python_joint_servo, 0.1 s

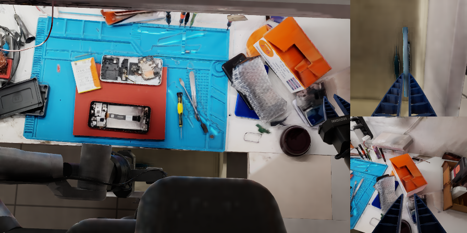R joints 21 -25 -32 -142 123 -67 73, 337 -327 225, 78 19 -60, 25 -97 1, 19. L joints -45 51 -96 -112 -150 -46 -94, 170 127 -71, 4 -24 -97, -100 -2 -3, 9. Camera 138 7 1120, 17 1 -99, 4 -100 0
right.servo_j([0.370, -0.444, -0.555, -2.470, 2.144, -1.170, 1.273])
right.gripper.move(0.019)
left.servo_j([-0.780, 0.889, -1.678, -1.947, -2.615, -0.795, -1.639])
left.gripper.move(0.009)

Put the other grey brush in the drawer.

left.servo_j([-0.783, 0.852, -1.718, -1.891, -2.653, -0.783, -1.664])
left.gripper.move(0.000)
